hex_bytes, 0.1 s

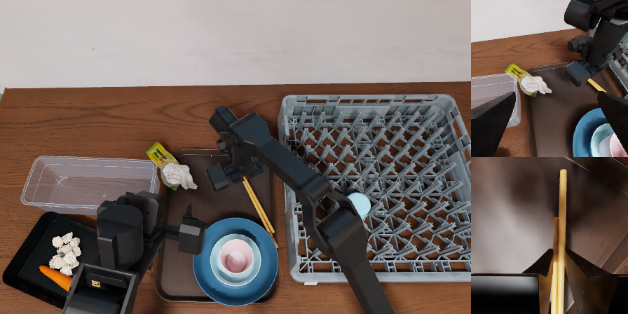R 19 789 346, -1 100 2, 91 0 41, 9. L -134 592 203, 17 58 80, 98 0 -21, 86. Camera 837, 0 89 46, 100 0 0

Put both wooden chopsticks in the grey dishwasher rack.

8077FE7AA80983280EFFF800800800800800800000
